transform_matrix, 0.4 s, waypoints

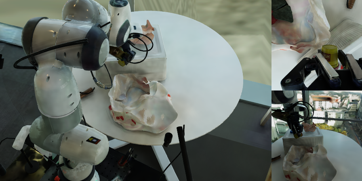R 525 131 217, 12 4 -99, 12 99 5, 42. Camera -307 -410 1200, 55 31 -77, 50 -87 1
matrix: -0.985 0.121 0.122 0.525 0.126 0.991 0.039 0.131 -0.116 0.054 -0.992 0.217; gripper: 0.042

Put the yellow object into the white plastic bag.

matrix: -0.824 0.542 0.165 0.499 0.554 0.832 0.038 0.072 -0.116 0.123 -0.986 0.217; gripper: 0.002
